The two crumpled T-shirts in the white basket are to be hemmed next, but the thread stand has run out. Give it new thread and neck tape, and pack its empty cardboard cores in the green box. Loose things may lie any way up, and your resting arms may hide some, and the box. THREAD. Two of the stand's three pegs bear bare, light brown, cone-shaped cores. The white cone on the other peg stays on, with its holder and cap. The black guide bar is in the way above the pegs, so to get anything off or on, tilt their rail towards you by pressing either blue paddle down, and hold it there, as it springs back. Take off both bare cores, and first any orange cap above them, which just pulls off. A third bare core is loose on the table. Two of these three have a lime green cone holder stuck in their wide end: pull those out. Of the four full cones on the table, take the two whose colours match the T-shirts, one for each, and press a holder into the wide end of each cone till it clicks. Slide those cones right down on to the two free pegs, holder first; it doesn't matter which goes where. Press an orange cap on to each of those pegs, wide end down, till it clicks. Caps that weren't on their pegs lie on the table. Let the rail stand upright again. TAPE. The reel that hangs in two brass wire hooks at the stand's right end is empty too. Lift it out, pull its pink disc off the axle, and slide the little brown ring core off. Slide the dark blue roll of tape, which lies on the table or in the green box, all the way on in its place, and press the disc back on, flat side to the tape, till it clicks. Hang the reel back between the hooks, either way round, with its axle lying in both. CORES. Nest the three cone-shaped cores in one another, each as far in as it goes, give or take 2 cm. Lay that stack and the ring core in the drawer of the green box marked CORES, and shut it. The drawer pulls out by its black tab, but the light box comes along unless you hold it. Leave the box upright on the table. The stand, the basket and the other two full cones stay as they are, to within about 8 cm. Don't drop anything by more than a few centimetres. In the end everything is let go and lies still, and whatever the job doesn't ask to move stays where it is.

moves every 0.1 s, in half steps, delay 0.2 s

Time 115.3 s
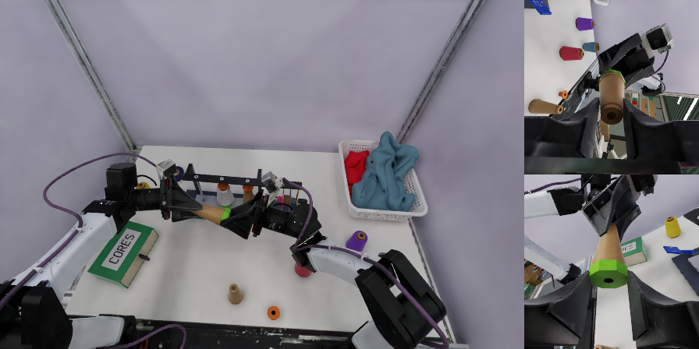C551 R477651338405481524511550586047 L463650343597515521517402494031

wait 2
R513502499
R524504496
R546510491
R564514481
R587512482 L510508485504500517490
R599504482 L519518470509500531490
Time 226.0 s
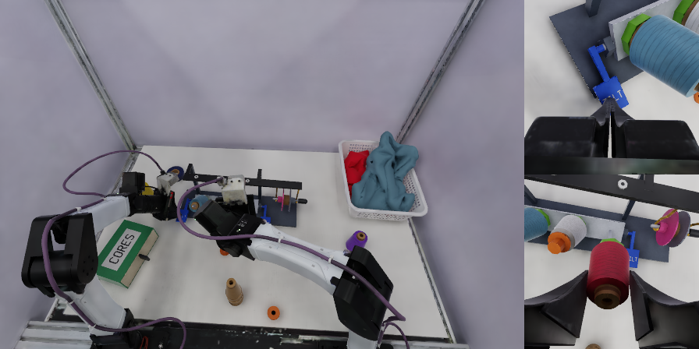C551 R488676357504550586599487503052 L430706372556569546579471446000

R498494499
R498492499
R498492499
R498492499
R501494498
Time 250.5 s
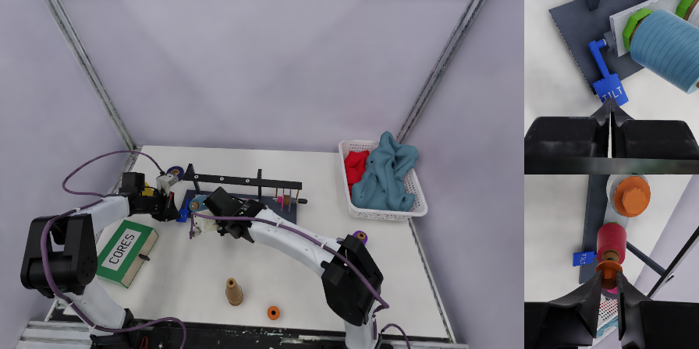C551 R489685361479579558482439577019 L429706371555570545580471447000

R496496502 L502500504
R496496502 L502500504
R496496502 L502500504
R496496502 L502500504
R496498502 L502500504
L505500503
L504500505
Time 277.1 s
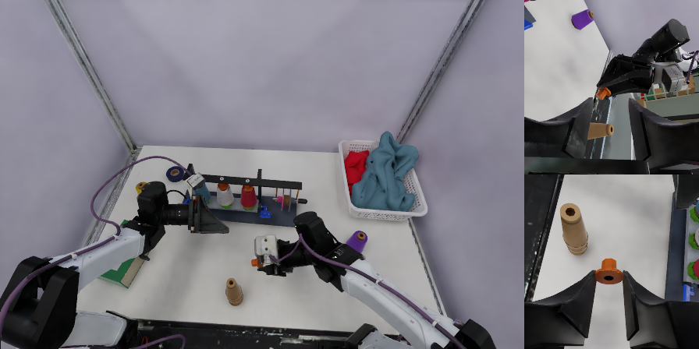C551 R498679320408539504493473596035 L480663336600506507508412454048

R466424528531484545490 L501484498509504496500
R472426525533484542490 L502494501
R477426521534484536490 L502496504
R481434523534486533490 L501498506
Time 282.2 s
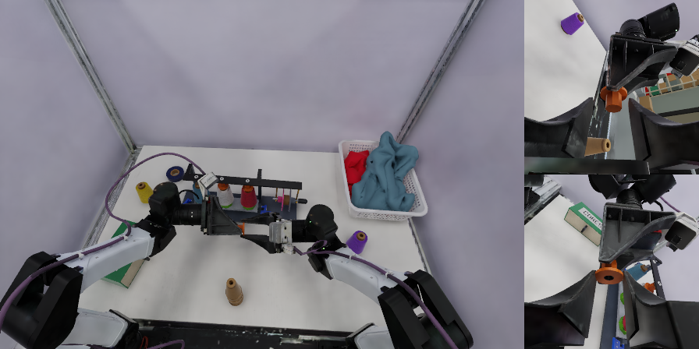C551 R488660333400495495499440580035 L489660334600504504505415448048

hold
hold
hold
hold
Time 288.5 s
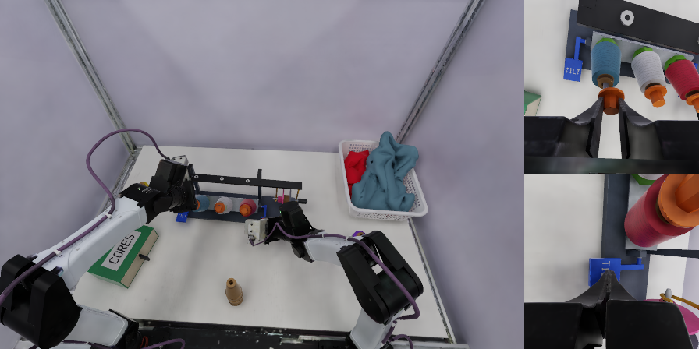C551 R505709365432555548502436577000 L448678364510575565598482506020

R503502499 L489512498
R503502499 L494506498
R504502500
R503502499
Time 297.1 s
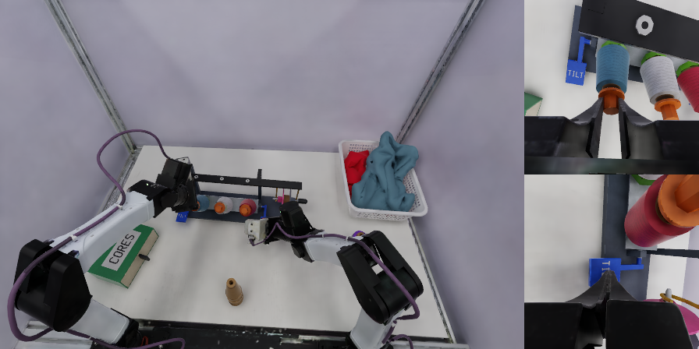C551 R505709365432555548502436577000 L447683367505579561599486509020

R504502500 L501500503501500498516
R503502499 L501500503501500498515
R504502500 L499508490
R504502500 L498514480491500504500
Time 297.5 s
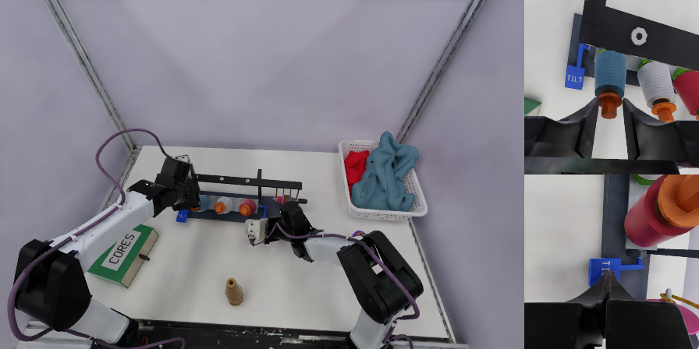C551 R505709365432555548502436577000 L447682370507576565598484509035

R504502500 L497516479491500504500
R503502499 L497514479491500504500
R503502499 L497514479491500504500
R504502500 L497512482491500504500
R504480500 L494484465493502503500
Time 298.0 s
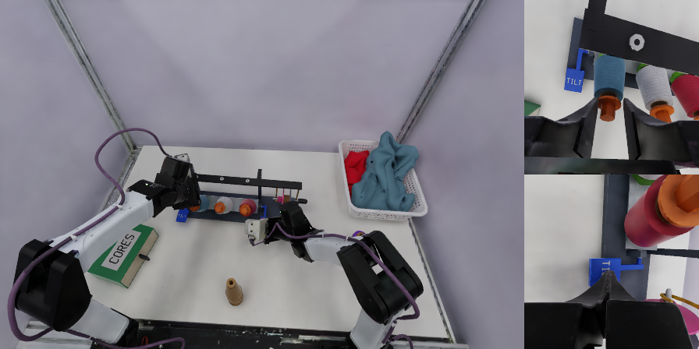C551 R505709365432555548502436577000 L447683369506577564598485509035

R503458502 L488456448
R505446510 L460462439488502504500
R506432525 L437470446483504504500
R505422541508502503500 L422496455476506504500
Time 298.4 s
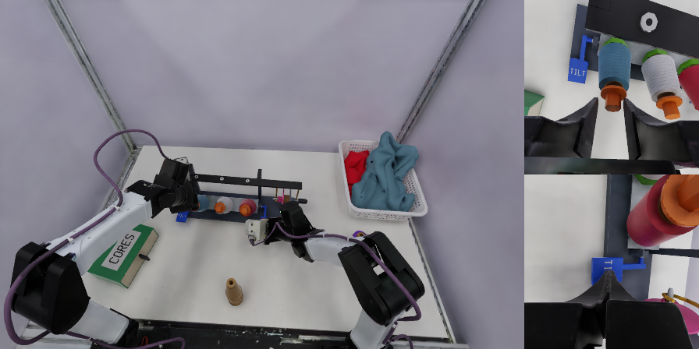C551 R506709363432559545501440580000 L445680363505580560599486510035

R490402553513504506500 L412516463471508505500
R474382559515504510500 L415518463471512505500
R466368569516506512500 L426514463473516502500
R472378567520506513500 L457506475481516500465
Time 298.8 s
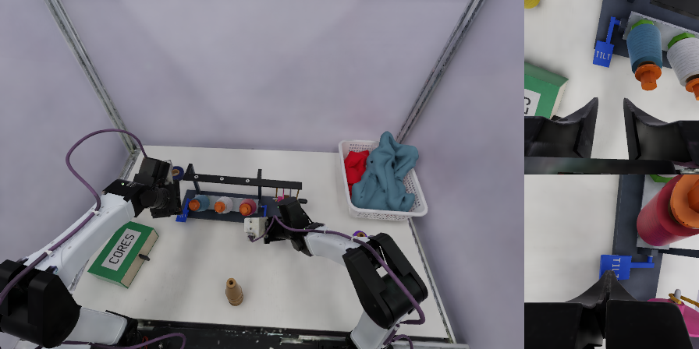C551 R505706363435565539499448586000 L430681356502588548599491512035

R453386553515508514500 L459506479483516501465
R433400536507508516500 L455506481481516500477
R410400526501510517500 L439508481478514501500
R419412527502510515500 L445506486483510501500
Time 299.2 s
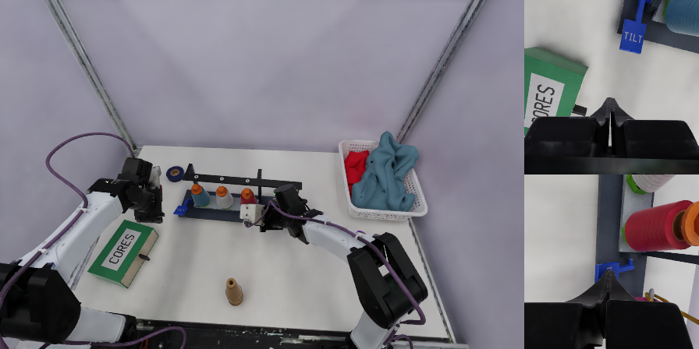C551 R499698365433564538503452588000 L421683351503592538599493509000

R423424520502514515500 L447504486483512501500
R424426523504516517500 L449504484481516500500
R411418525506516520500 L438506482479516499500
R419414532513514520500 L442504487484512499500
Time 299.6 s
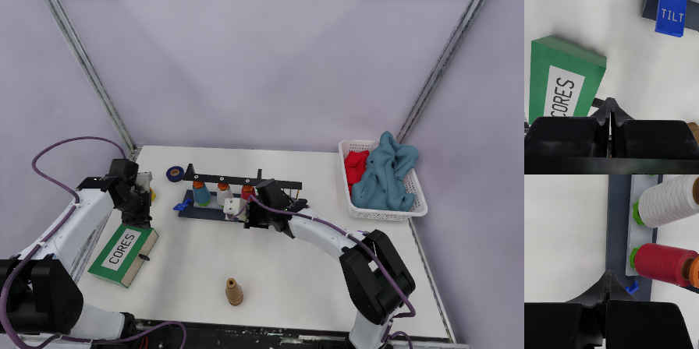C551 R488697360433568531506464593000 L412685348503596528600495507000

R418418529515514521536 L444504484483514501500
R415424527517514522536 L444502484481514500500
R403428522516512524530 L433504482478514501500
R412426527520510524500 L443506485482512498500
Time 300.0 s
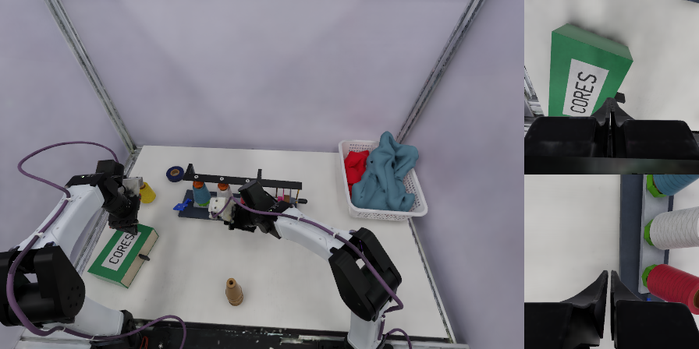C551 R479696356433569529510470595034 L403687345502598519600497504000

R409422528521512527500 L443506481481512500500
R405418530521512530500 L440506479480514502500
R390414528522514533500 L428506479477512502500
R399412533524510534500 L436506481482510503500
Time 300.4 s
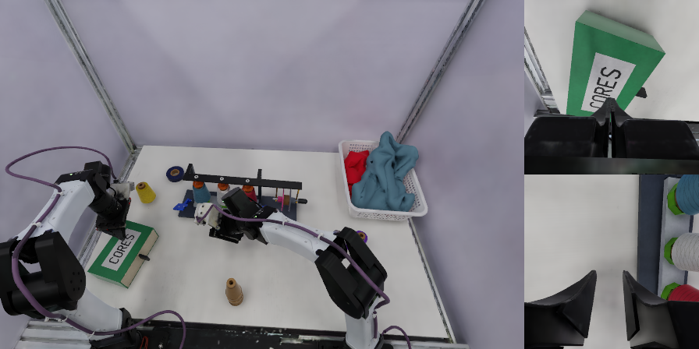C551 R470700350433570525512477597036 L394689342503600509600497502000

R395412531524512534500 L458500488486510503500
R393412532521512534500 L480494494493508503500
R383412528520514536500 L492490502497508501500
R394412530522510537500 L492490505
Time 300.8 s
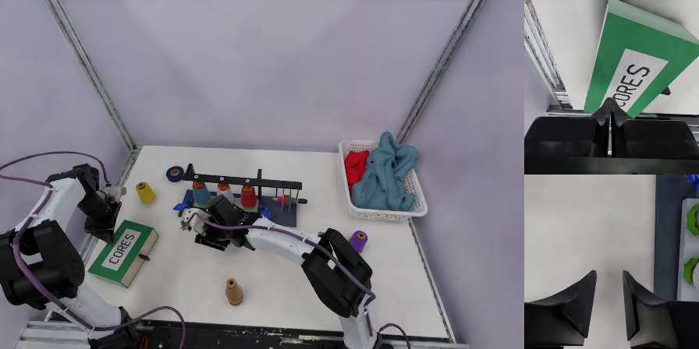C551 R458702344432570523515482597036 L387691339502600502600498499000

R395416524520512536500 L494490506
R394416523517512537500 L494492506
R378416520514512537500 L494494506
R391414523517510537500
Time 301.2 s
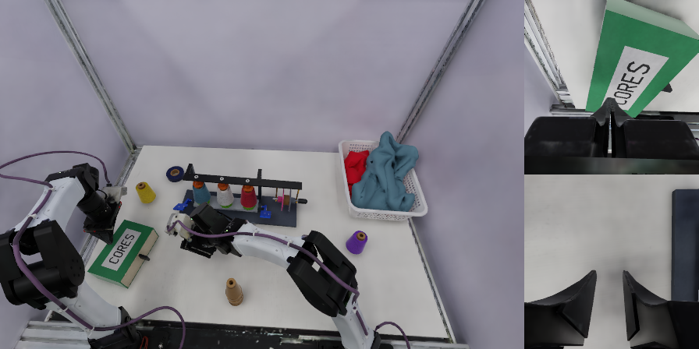C551 R449704340431569521517487598036 L387690340502600503600498497000

R391418519514512537500
R395422517513512536500
R384424515510514537500
R395422517513512536500
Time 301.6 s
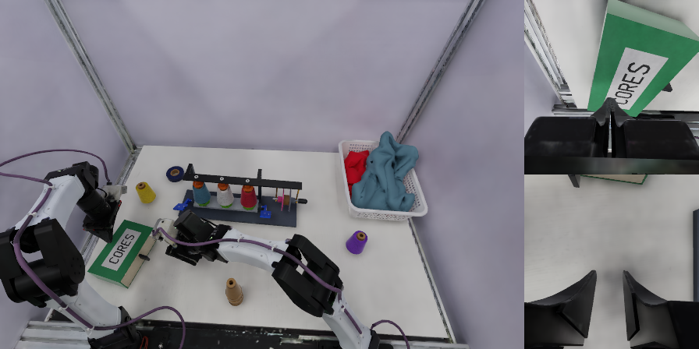C551 R439707334430569519520493598036 L387690340503600501600497497000

R402420516511510535500
R413418521512510534500
R415414529514510535500
R423416529515510533500
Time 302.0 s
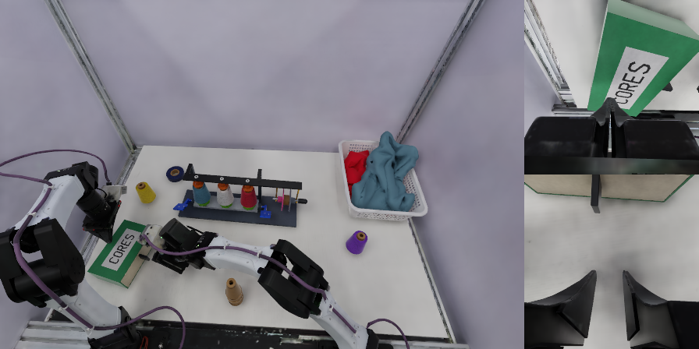C551 R428710329428567516523500597036 L386690340503600501600497497000

R429418526516508531500
R435418528517508530500
R438416532518508528500
R438414534520508529500
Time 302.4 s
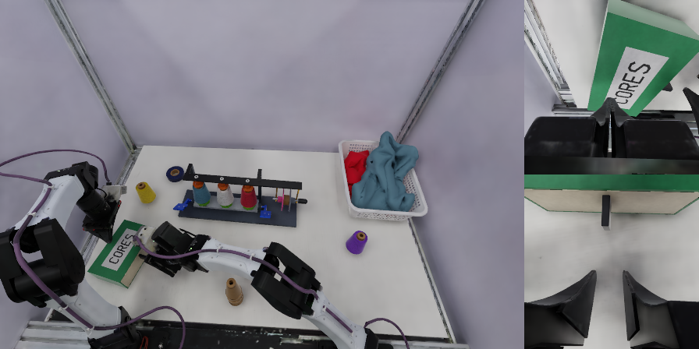C551 R425711326427567515524504597036 L386690340503600501600497497000

R438412534520508529500
R441414534520506529500
R444414536520506529500
R448412538520506529500
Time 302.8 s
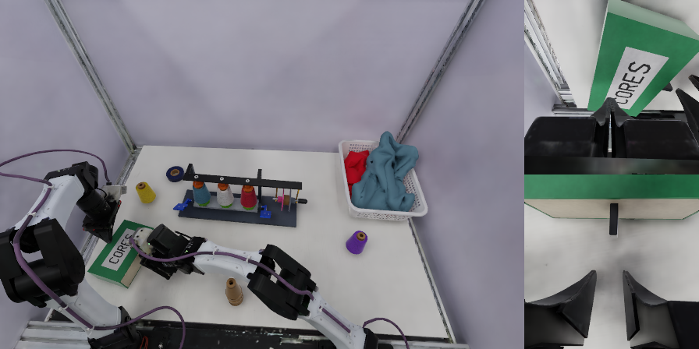C551 R422712325427567515525506597036 L386690340503600501600497497000

R453410541521506530500
R453408541522506528500
R453408541522506528500
R453408541522504528500
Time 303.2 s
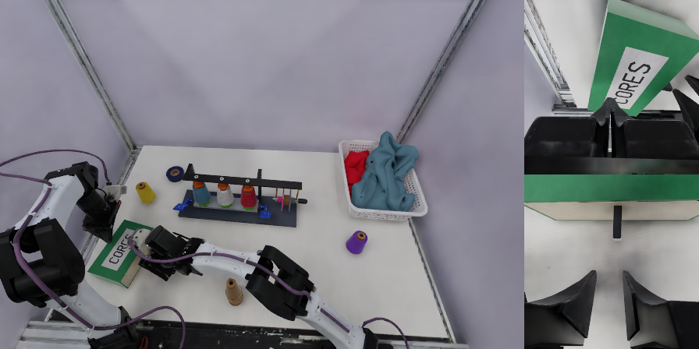C551 R421712325427567515526506596036 L386690340503600501600498497000

R457414539521504527500
R466432531518502523500
R476450523514502518500
R483462515510500514500
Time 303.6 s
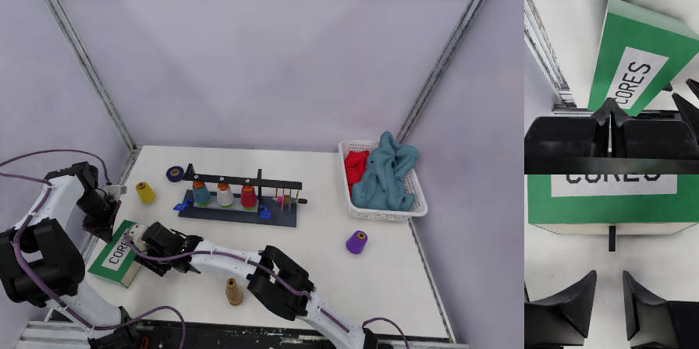C551 R417705328423561520528503596036 L386690340503600501600498497000

R488468511507500511500
R494476506505498508500
R498480503
R502486501
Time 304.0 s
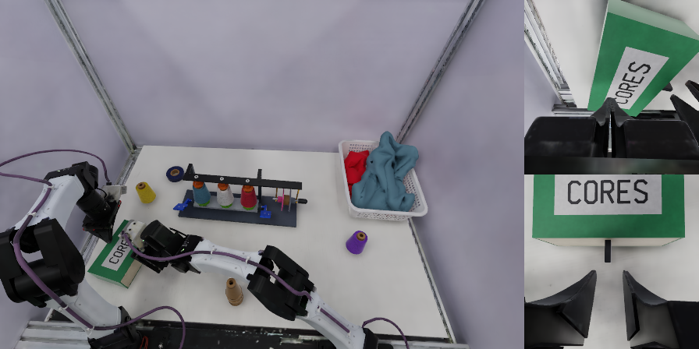C551 R415703330420556523527500596036 L386690340503600501600498497000

R503490499
R503492499
R504494498
R504500498
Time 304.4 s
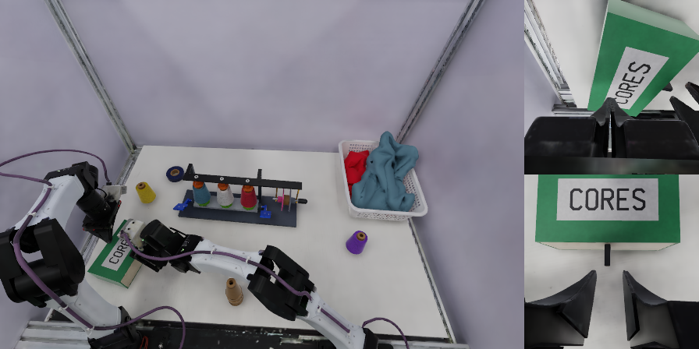C551 R415701330420555523527500596036 L386690340503600501600498497000

R506504499
R506510499
R506512499
R504512498
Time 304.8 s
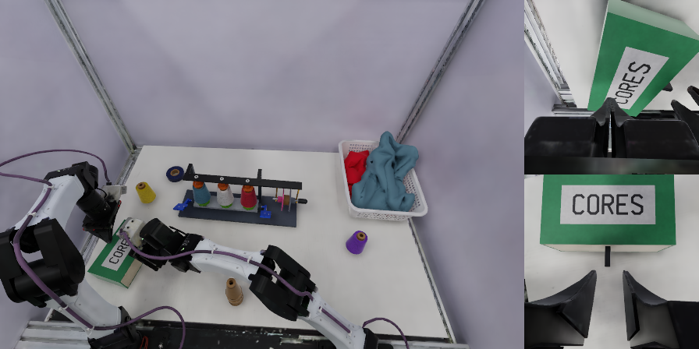C551 R414700330419554523527500596036 L386690340503600501600498497000

R504512498
R504512498
R504510498
R504510498
R502508497
R501506498
R501506498
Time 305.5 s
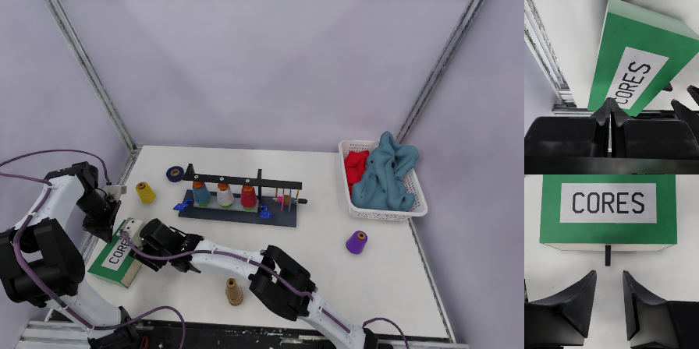C551 R415700330420555523527500596036 L386690340503600501600498497000

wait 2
R488514504 L501518498
R477524507498502499500 L504534498
R467528508 L505544496
R463534510 L506546490
R469544509 L507538493
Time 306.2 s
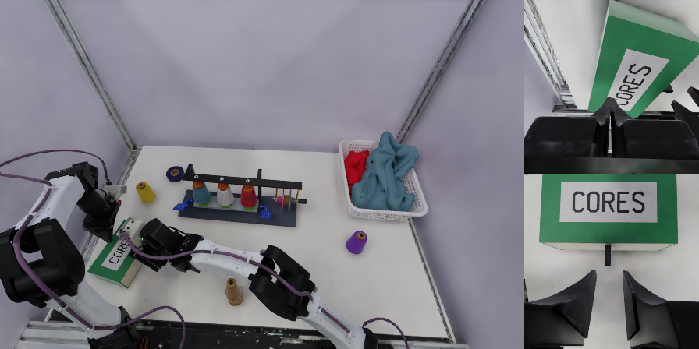C551 R412700331419554523527500596036 L386692340502600502600498497000

R475546506499502494500 L506532494
R476538504 L507530493496500500500
R480532502 L508528491494500498500
R484526499 L510530488492500497500
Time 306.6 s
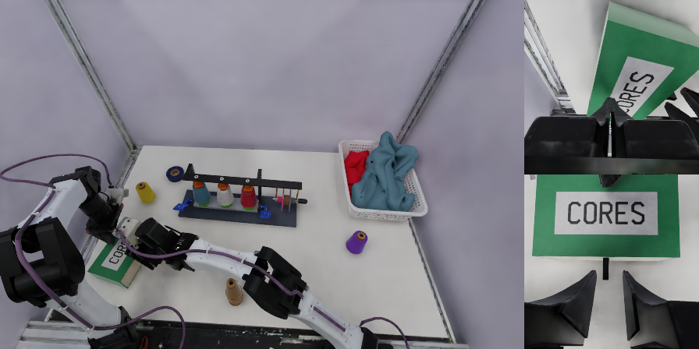C551 R410703332420555523527500596036 L386695340502600503600498497000

R487524499 L511534486489500495500
R489524498 L511534483489500495500
R489524498 L511530483490500496500
R489524498 L511524486492500497500
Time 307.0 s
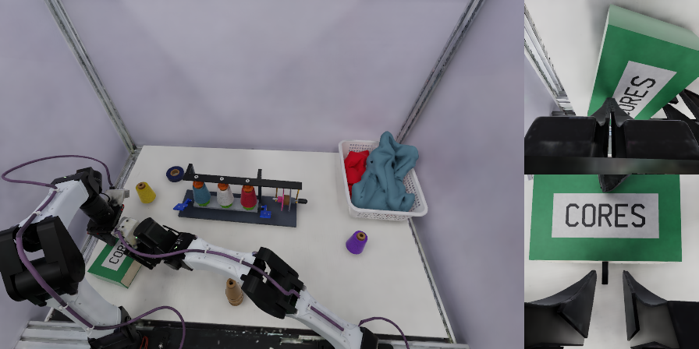C551 R409703332420555523527500596036 L386697340502600501600498497000

R489524498 L511518486494500498500
R492524497 L510516488494500498500
R496516495 L510516488494500498500
R496504495 L510516488494500498500
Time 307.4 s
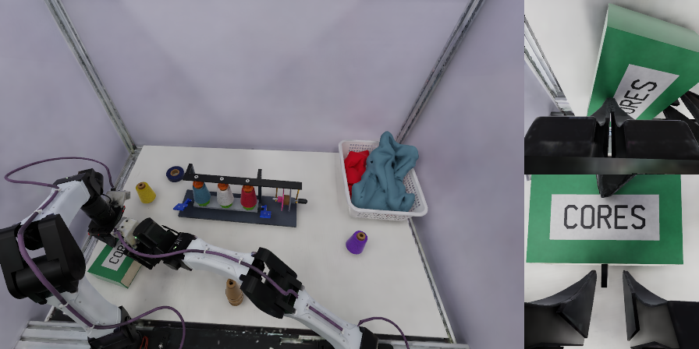C551 R408706333420556523527500596036 L386697340503600501600497497000

R495494497 L509516486494498498500
R496492500 L509516486494498498500
R499496502 L507514485494498498500
L507514485494498498500
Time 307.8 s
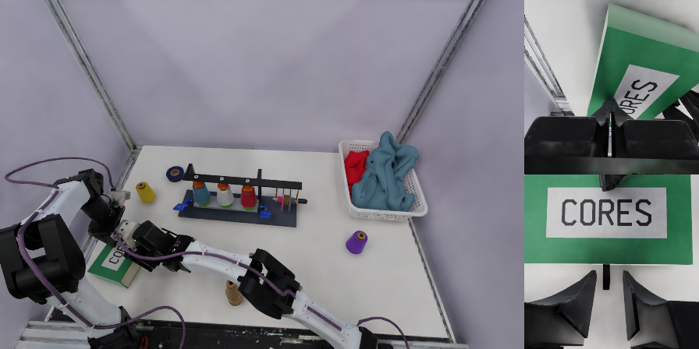C551 R408707332420556523527500596036 L386698340502600501600498497000

L507514485494498498500
R501500503499502502464 L507514485494498498500
R502500501499500502464 L507514485494498498500
R502500501500500500477 L507514485494498498500
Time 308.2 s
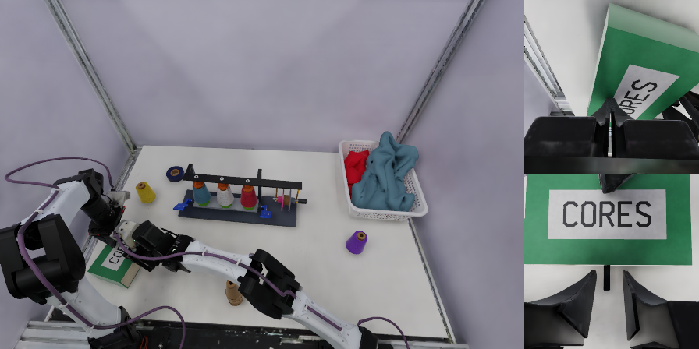C551 R408707332420556523528500596023 L386698340502600501600498497000

R502500504500500500493 L507514485495498497500
R501500503500502500493 L509514486495498497500
R501500503500502500493 L509514486494500498500
L509514486494500498500
L509514486494500498500
R525500497 L507514485495498497500
R550502491 L507514485494498498500
R574504487 L507514485494500498500
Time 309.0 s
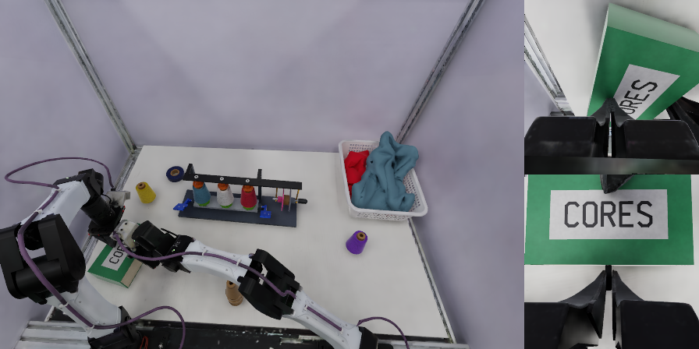C551 R407707331420556523527500596008 L386698340502600501600498497000

R586504483 L509514486494500498500
R561504489 L509514486495500497500
R556504486 L507514485495498497500
R552504485 L507514485494500498500
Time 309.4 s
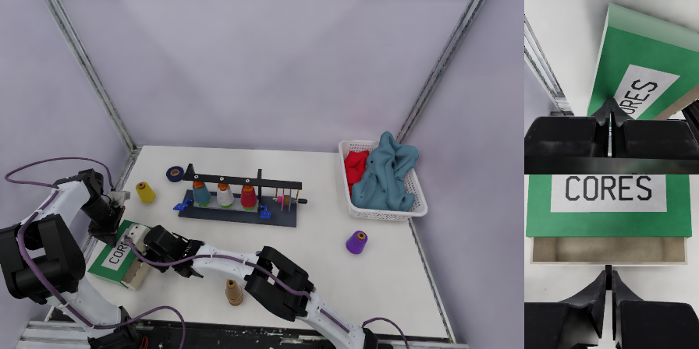C551 R418707329419554524528499596008 L386698340502600501600498497000

R560504483 L509514486494500498500
R546504487496500495493 L509514486494500498500
R540504490496500495493 L509514486495500497500
R537504490496500495493 L506514487495500497500
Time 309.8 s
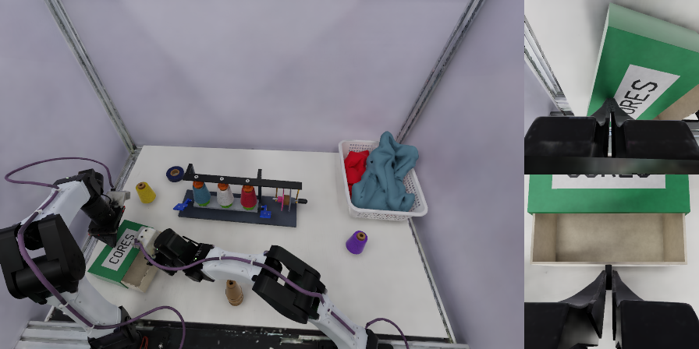C551 R423707327419554524528499596008 L386698340502600501600498497000

R541504491496498495493 L509514486494500498500
R540504490496498495493 L509514486494500498500
R537504490496498495493 L509514486494500498500
R537506490496498495493 L507514485495500497500
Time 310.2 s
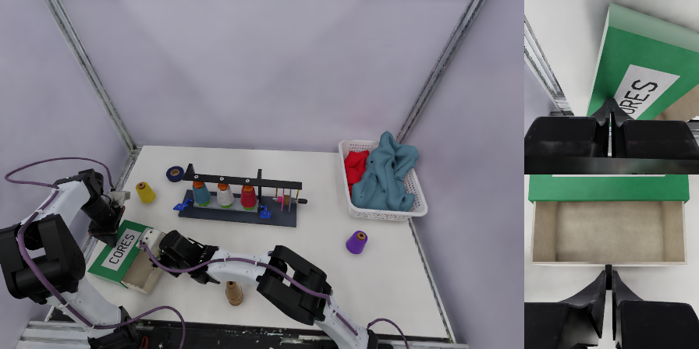C551 R426707326419554524528499596008 L386698340502600501600498497000

R537506490496498495493 L506514487495500497500
R533504492496498495493 L506514487495500497500
R528504494496498495493 L509514486494500498500
R522504495496498495493 L509514486494500498500
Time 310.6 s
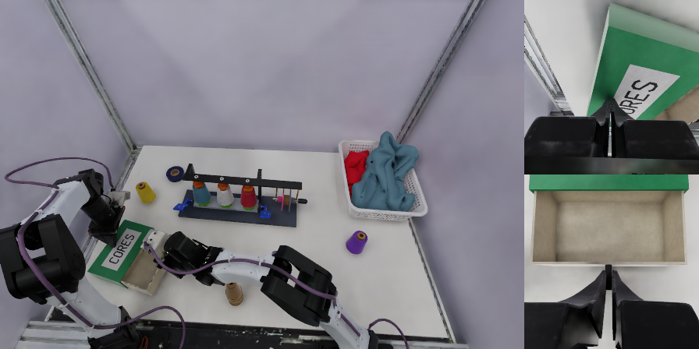C551 R429707325419554524528499596008 L386698340502600501600498497000

R519504496496498495493 L509514486494500498500
R519504496496498495493 L509514486495500497500
R519506496496498495493 L509514486495500497500
R518504497496500495493 L509514486495500497500
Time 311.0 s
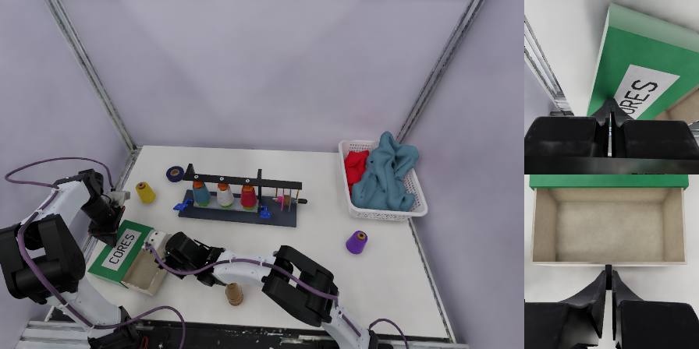C551 R430707325419554524528499596008 L386698340502600501600498497000

R514504500496500495493 L507514488494500498500
R510504499 L509514486494500498500
R509504501 L507514488494500498500
R507504500 L506514487495500497500
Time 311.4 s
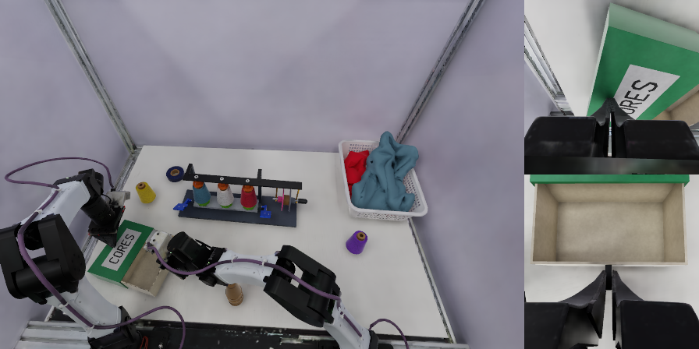C551 R430707325419554523528500596008 L386698340502600501600498497000

R507504500 L506514487495500497500
R504504500 L507514485495500497500
R504504500 L509514486494500498500
R502504501 L509514486494500498500
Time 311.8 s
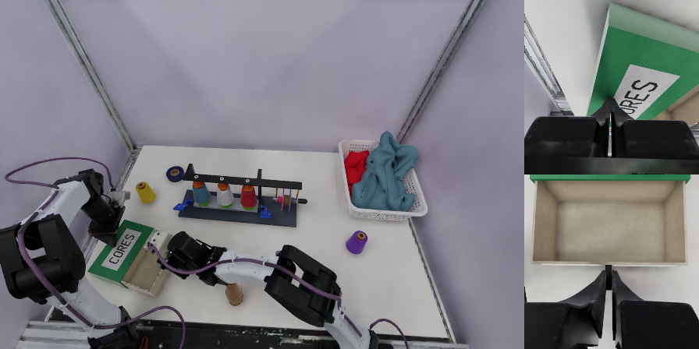C551 R431707325420555523527500596008 L386698340502600501600498497000

R502504501 L509514486494500498500
L509514486495500497500
L507514488495500497500
L509514486495500497500
L509514486494500498500
R500502500498500499527 L509514486494500498500
R500502500498500499527 L507514488494500498500
R499502502500500500523 L506514487495500497500
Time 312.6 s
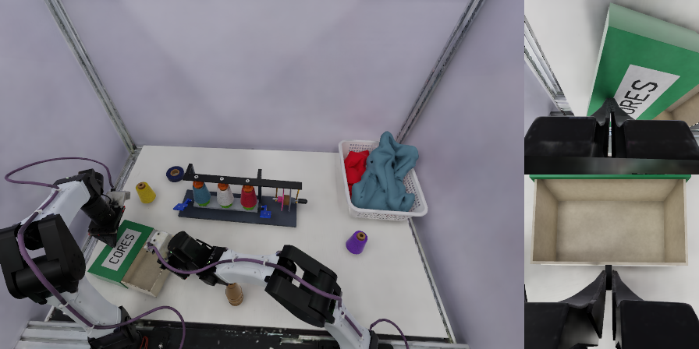C551 R432707324420556523528500596010 L386698340502600501600498497000

R484488499507498507500 L507514485495500497500
R476482497508496510500 L506514487495500497500
R478482498508496510500 L509514486494500498500
R480482502508496510500 L509514486494500498500
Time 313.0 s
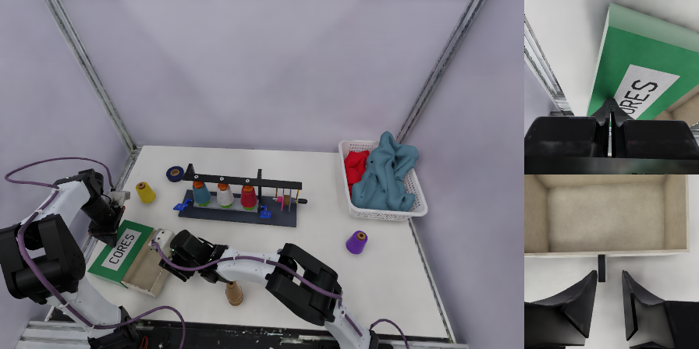C551 R435709325423560523530503595034 L386698340502600501600498497000

R483484501506496509500 L509514486494500498500
R487488499506496506500 L509514486495500497500
R517480492505496503500 L509514486495500497500
R545468485 L509514486495500497500
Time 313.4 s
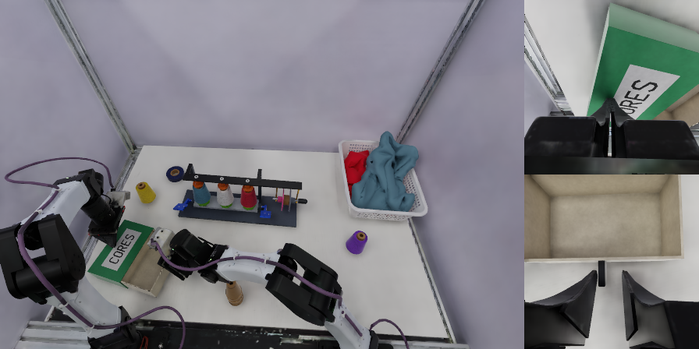C551 R433707326421556524530502595034 L386698340502600501600498497000

R562462480502498497500 L507514488494500498500
R572448498509500496500 L507500488
R576448517515500495500 L505486489496500500500
R594470531517502487500 L505474489
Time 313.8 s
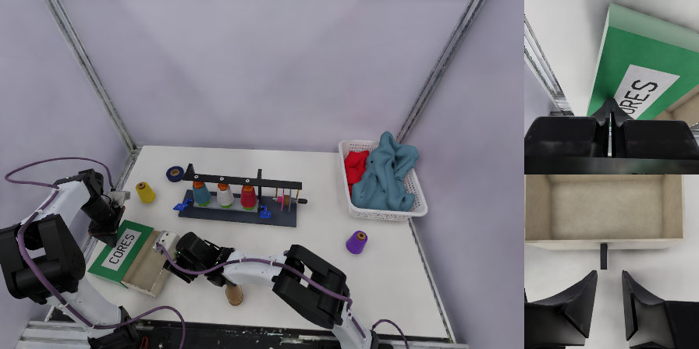C551 R439704324421556524529500596034 L386698340502600501600498497000

R581492529514502485500 L504472493
R588500537516504482500 L503458495500500500500
R593500537517504480500 L501448503
R607500537519504477500 L500440504506500502500
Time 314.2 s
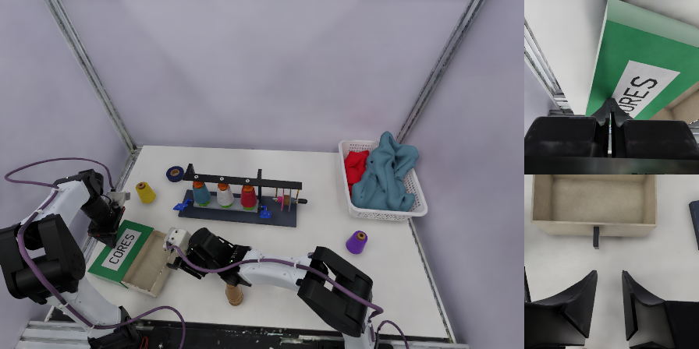C551 R448699327421555528528491596034 L387697339503600499600497497000

R589496535516504482500 L501446503506500502500
R591494536516504482512 L503458499
R594498535517504480512 L504466498
R607504537519504477509 L503472499
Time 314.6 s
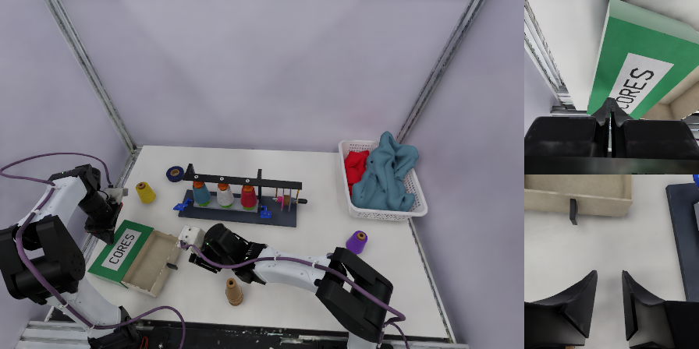C551 R459697332425557534527481594036 L386692340503600500600497497000

R591504531516504479500 L503474502
R591502531516504479500 L502474504505500503500
R594502531516504479500 L502474504505500503500
R607506532518504476500 L500476504506500502500
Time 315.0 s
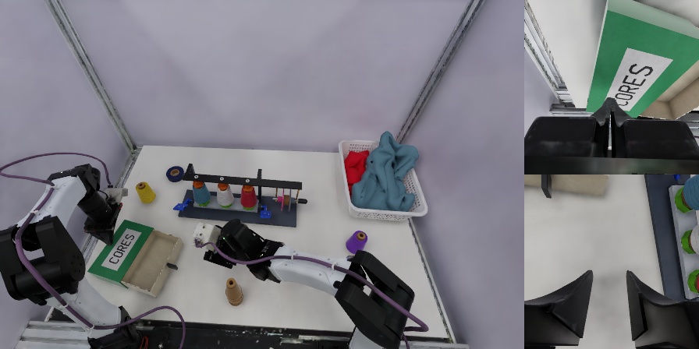C551 R471696337428557540527470591045 L387692339503600499600497497000

R593506528514504478500 L501484503
R592504527514504478500 L501494498
R593506525514502478500
R608510528515504476500 L500504500
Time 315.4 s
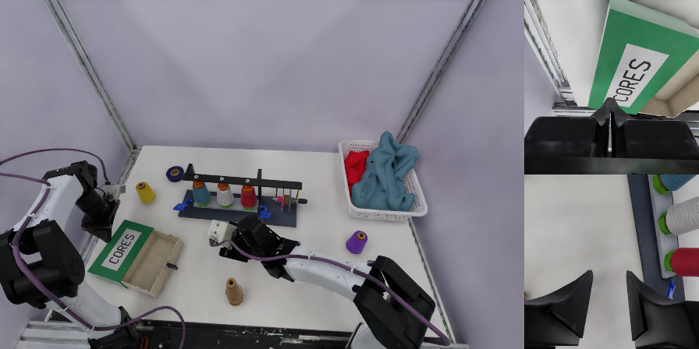C551 R482694342432557546526459588045 L386688340502600502600498497000

R594510524511504479500 L500504500
R589508523513502480500
R589508523514500478500
R603512524515502476500
